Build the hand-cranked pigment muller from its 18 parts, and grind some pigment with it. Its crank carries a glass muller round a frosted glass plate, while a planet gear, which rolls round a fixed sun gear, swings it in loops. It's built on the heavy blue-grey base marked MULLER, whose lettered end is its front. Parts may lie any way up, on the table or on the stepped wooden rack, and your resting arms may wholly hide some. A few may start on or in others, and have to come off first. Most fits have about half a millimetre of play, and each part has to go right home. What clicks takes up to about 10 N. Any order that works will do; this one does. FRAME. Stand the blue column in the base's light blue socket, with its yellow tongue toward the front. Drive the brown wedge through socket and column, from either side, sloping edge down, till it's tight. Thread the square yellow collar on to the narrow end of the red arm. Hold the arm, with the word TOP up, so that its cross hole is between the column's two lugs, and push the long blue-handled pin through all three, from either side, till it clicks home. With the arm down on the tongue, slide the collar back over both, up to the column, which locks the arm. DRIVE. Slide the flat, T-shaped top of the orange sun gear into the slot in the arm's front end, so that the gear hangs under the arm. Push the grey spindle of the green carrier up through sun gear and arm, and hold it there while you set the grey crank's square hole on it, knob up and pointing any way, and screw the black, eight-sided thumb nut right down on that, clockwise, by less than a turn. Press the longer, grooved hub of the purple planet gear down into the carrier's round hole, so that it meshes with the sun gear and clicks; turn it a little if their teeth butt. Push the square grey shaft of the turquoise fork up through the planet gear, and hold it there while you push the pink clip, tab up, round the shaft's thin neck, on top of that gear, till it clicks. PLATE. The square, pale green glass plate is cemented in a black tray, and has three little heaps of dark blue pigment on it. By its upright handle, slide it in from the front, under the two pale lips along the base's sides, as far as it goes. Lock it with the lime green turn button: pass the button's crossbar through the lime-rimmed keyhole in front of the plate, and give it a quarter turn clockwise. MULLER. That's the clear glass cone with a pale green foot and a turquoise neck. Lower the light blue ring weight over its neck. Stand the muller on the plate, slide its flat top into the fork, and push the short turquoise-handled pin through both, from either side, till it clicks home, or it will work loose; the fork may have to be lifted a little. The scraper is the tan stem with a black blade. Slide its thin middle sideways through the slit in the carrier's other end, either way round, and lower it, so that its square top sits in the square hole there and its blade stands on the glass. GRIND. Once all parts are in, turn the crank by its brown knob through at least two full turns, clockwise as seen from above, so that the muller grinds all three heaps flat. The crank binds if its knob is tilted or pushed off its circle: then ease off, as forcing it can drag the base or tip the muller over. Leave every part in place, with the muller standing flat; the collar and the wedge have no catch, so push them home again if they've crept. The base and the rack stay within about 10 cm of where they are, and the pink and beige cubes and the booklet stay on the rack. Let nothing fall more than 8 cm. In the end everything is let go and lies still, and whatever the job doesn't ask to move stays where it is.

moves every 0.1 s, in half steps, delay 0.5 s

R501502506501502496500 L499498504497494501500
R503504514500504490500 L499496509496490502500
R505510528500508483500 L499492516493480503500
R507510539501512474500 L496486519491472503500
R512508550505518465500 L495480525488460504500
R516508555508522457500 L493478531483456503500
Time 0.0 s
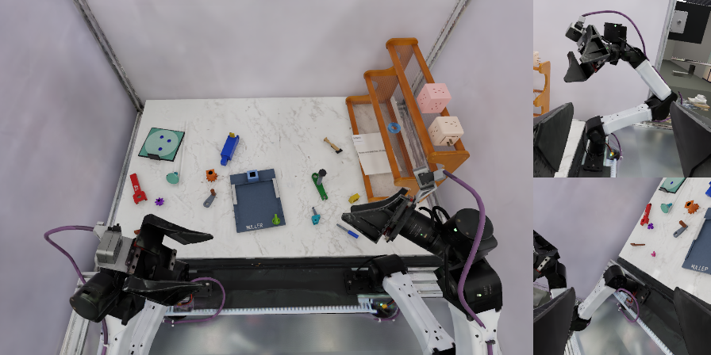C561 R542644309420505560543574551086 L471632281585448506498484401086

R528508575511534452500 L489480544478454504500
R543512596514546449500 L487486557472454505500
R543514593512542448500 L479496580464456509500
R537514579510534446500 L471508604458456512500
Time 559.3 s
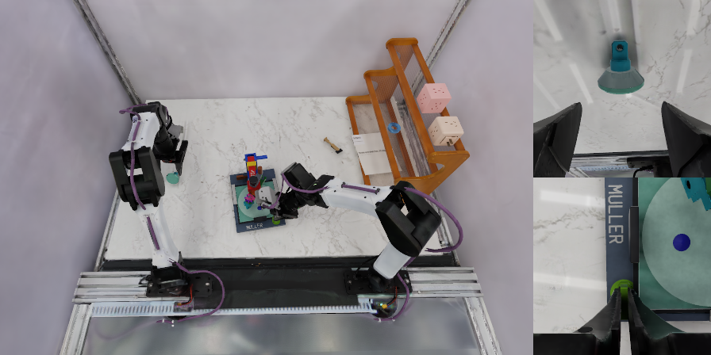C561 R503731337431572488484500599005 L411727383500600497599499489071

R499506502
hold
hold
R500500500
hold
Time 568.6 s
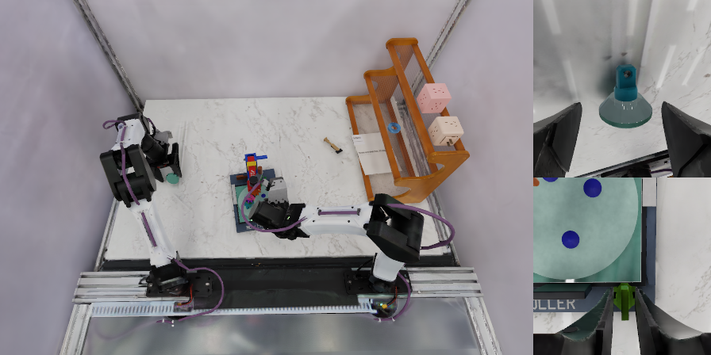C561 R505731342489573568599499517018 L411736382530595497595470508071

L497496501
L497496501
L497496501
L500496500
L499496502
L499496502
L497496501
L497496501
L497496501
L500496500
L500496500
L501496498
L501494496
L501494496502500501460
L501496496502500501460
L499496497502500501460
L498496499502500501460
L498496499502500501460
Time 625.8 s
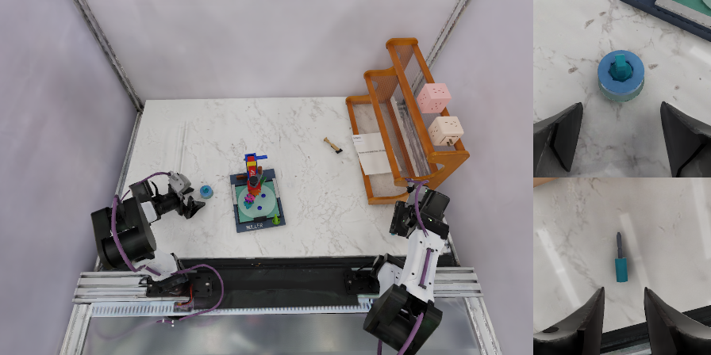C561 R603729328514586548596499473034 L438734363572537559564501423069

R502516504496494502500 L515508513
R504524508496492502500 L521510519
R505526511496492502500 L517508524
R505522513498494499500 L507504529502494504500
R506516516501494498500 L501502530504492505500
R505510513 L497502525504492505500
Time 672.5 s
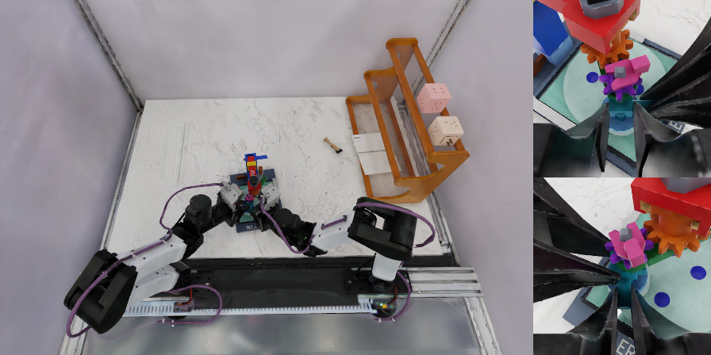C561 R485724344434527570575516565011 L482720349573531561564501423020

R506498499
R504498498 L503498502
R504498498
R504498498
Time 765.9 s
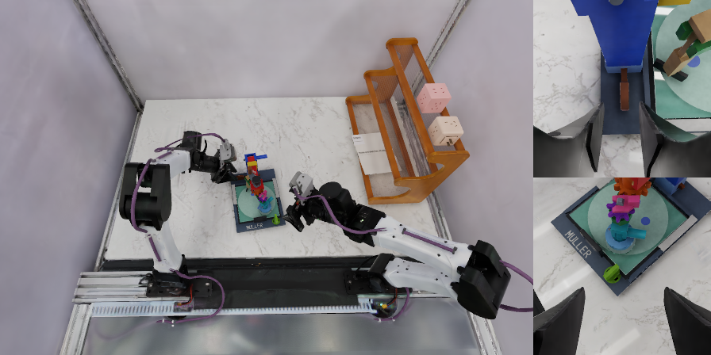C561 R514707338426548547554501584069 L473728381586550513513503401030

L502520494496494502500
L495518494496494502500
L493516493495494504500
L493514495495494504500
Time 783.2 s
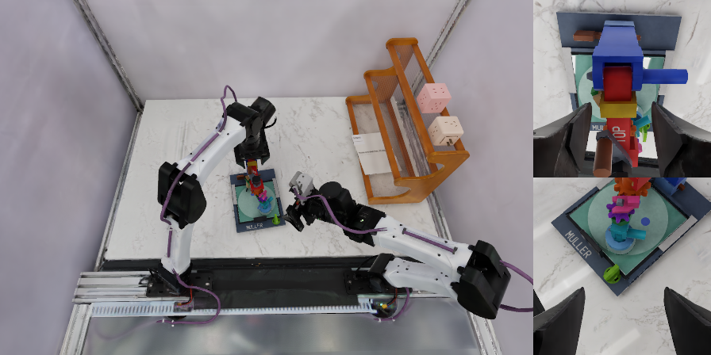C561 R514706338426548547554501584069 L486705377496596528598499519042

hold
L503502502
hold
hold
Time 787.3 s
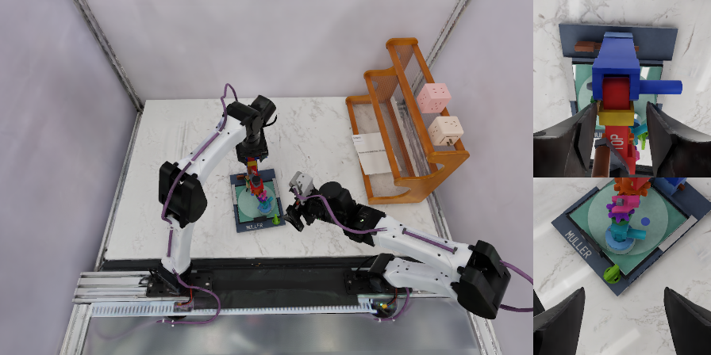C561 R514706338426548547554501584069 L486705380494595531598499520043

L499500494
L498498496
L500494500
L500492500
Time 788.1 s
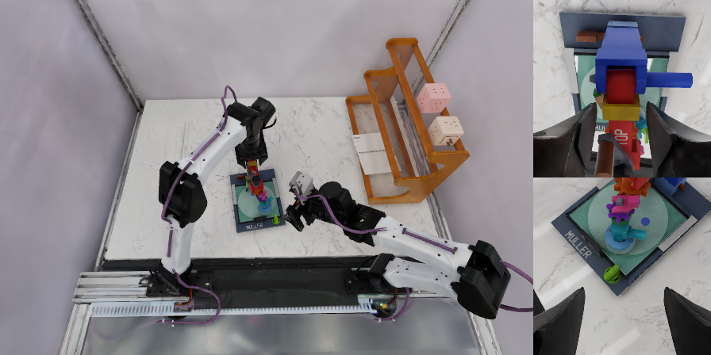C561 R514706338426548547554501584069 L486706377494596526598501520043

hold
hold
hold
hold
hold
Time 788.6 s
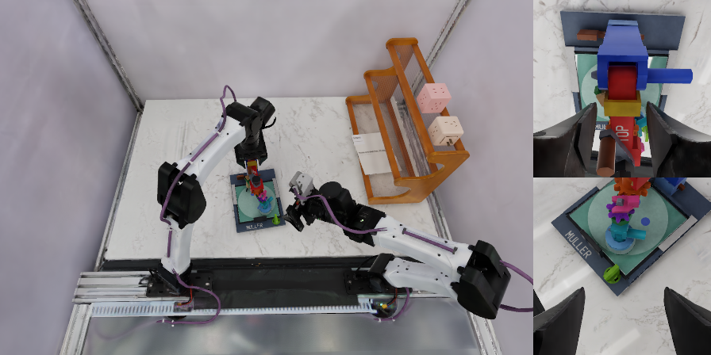C561 R514706338426548547554501584069 L485705377495596527598500520043

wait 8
L502492501
L502482501
L500464500502500501526
L495452497499502502526
L476440488499512504519
L460438484498520506500
L447446475500534507500
L441438473505544503500
L446442470512550496500
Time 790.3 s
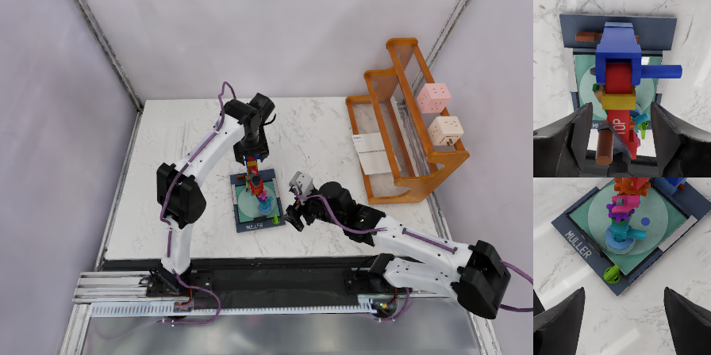C561 R514706338426548547554501584069 L486698378497595531598496519068

L456454465516554491500
L473480469518556488500
L486498481519558486500
L497510491521558483500
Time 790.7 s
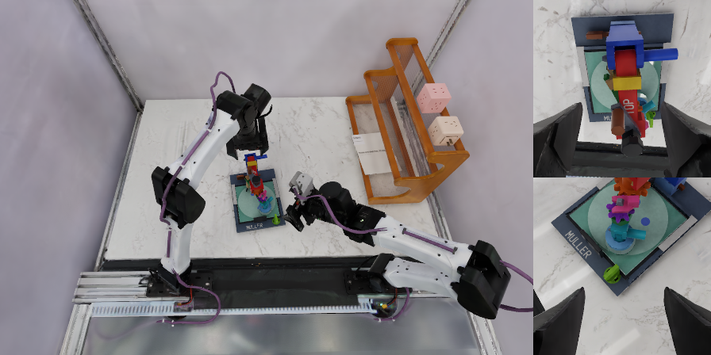C561 R514706338426548547554501584069 L481690377499594533600498508070

L502512494523558482500
L505512493524558480500
L507510493526558479500
L508510491528558478500
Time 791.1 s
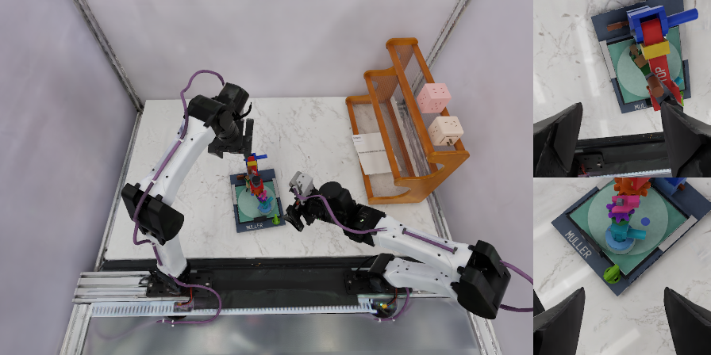C561 R514706338426548547554501584069 L473684370511591539599495484070

L511510491528558478500
L511510491526560477500
L512510489526560477500
L512512486526560477500
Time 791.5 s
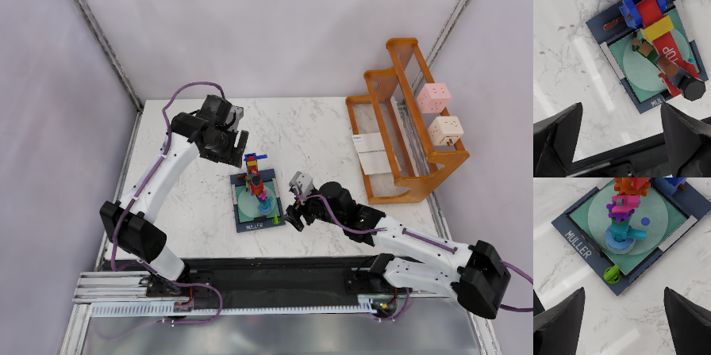C561 R514706338426548547554501584069 L470687367526587542592492461070

L511514481526562477500
L512512479526562477500
L512510479526562477500
L517506485519550479500
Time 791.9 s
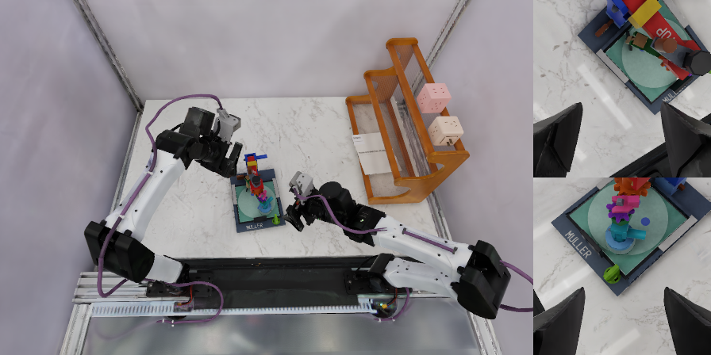C561 R514706338426548547554501584069 L468689364542580542579490440070

L519506484518546481500
L517506483516544480500
L512510479515542481500
L510510478514540480500
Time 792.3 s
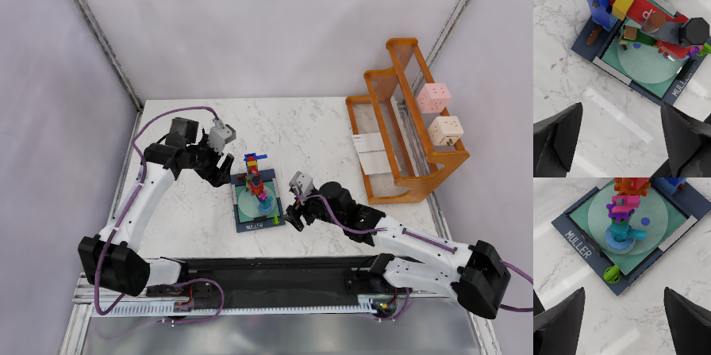C561 R514706338426548547554501584069 L465692361558572538562492422070

L513510475513540482500
L514508473507534483500
L514508473504530483500
L514510473501528484500
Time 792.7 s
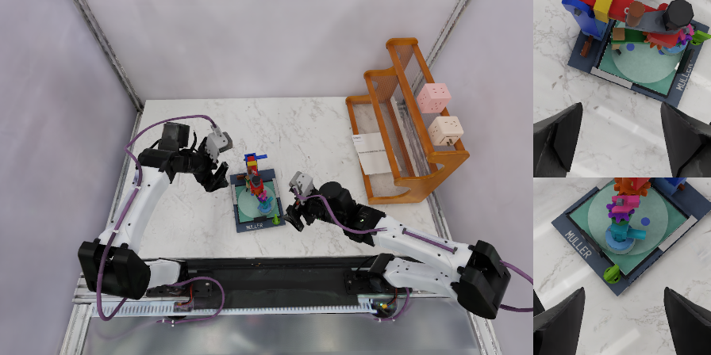C561 R514706338426548547554501584069 L465692359567566533547496412070

L513512475497522486500
L514512476494516488500
L515512479491512489500
L515512481491508489500
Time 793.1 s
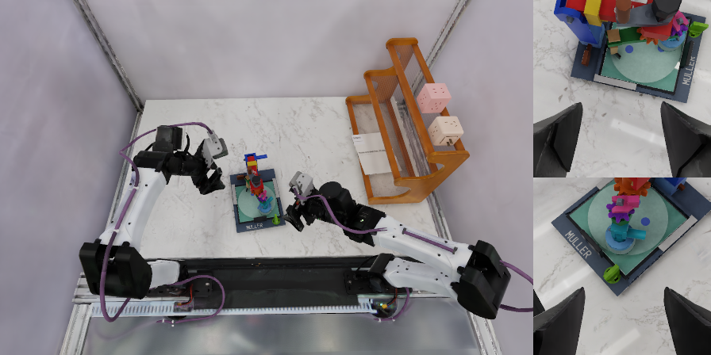C561 R514706338426548547554501584069 L464693359573562529535502406070

L515512481491508489500
L514512483488506489500
L512510486491506492500
L510506492493504493500
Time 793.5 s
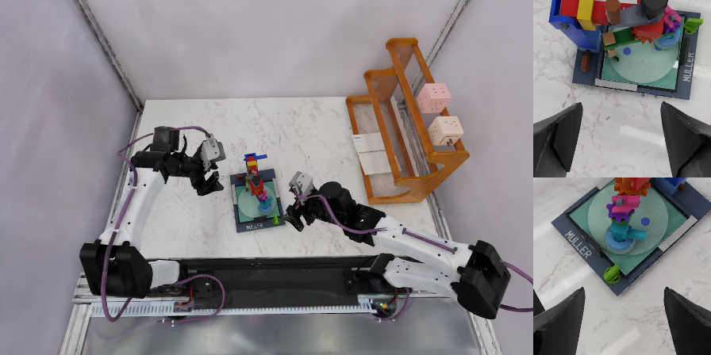C561 R514706338426548547554501584069 L464692358576560526529505405070

L506506495496502495500
L502504497
hold
hold
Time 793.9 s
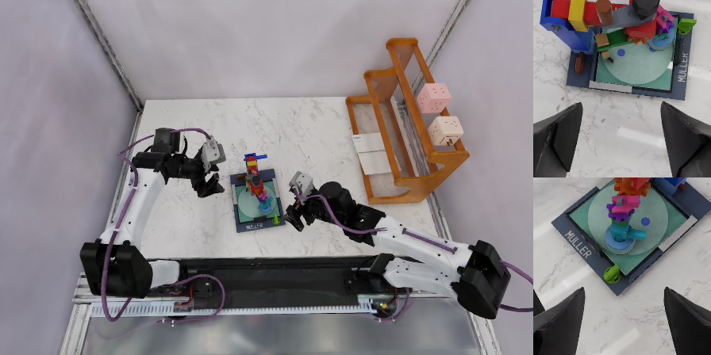C561 R514706338426548547554501584069 L465693356578558523527502404070

L498498503
hold
hold
hold
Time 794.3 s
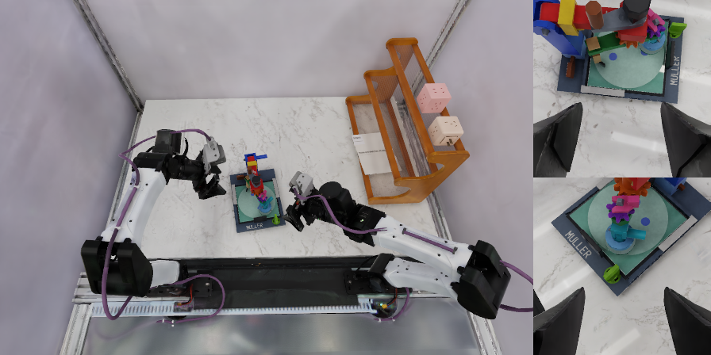C561 R514706338426548547554501584069 L466694355580557521526499403070

hold
hold
hold
hold
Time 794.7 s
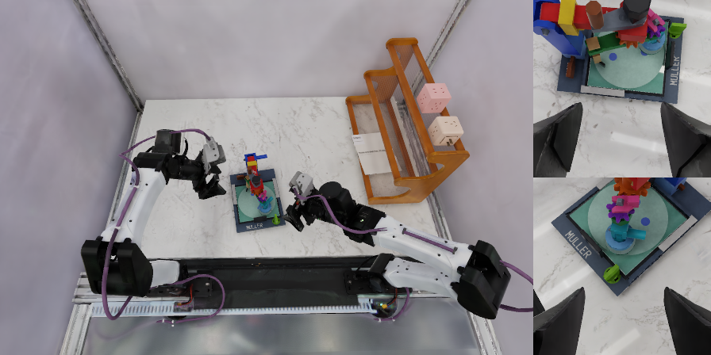C561 R514706338426548547554501584069 L466694355580557521526499404070

hold
hold
hold
hold
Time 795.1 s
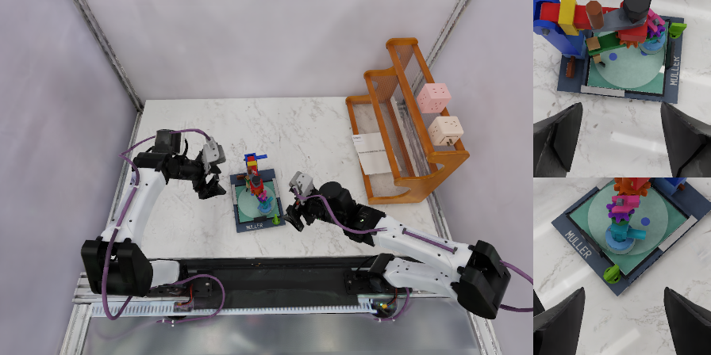C561 R514706338426548547554501584069 L466694355580557521526499404070

hold
hold
hold
hold
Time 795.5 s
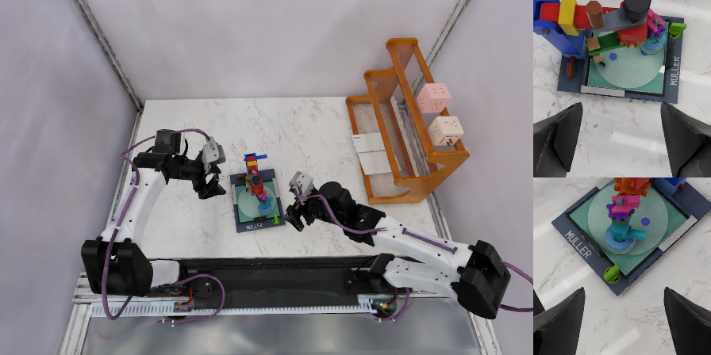C561 R514706338426548547554501584069 L466694355580557521526499404070

done
